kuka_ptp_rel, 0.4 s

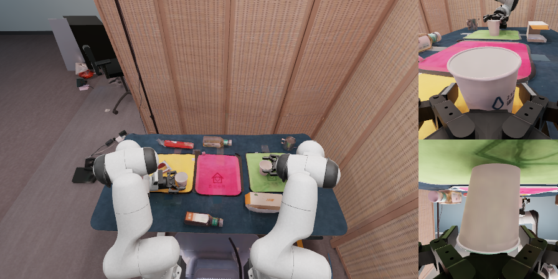R joints -12 53 -21 -98 79 76 -21, 567 -295 82, 14 98 -15, -99 13 -2, 85. L joints 12 41 11 -128 -83 96 126, 465 204 30, 24 -94 -25, -97 -24 -3, 85. Camera -120 -3 1133, 64 4 -76, 4 -100 -2

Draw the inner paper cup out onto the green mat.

R: PTP_REL {A1 0.62, A2 -3.62, A3 -0.73, A4 -2.11, A5 -0.55, A6 -0.49, A7 1.47}
R: GRIP(85.0)
L: PTP_REL {A1 1.16, A2 -0.27, A3 1.94, A4 0.38, A5 2.47, A6 -1.79, A7 -0.22}
L: GRIP(85.0)
